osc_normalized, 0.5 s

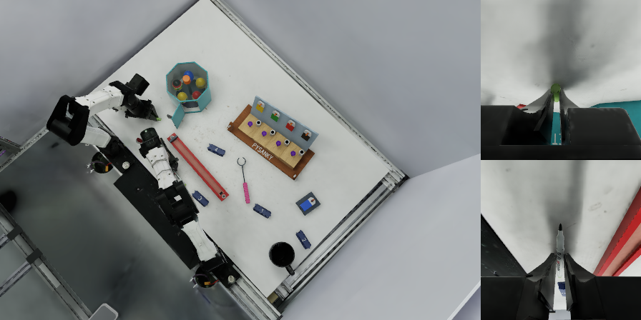R 122 80 16, 0 0 -100, 100 -7 0, 9. L 213 298 14, 6 -12 -99, 83 56 -2, 9. Camera 116 -321 1487, 15 16 -98, 72 -70 0

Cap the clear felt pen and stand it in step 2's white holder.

[0.073, 0.051, 0.249, 0.212, 0.241, -0.058, 1.00, 0.025, -0.059, 0.325, 0.088, -0.177, -0.250, 1.00]
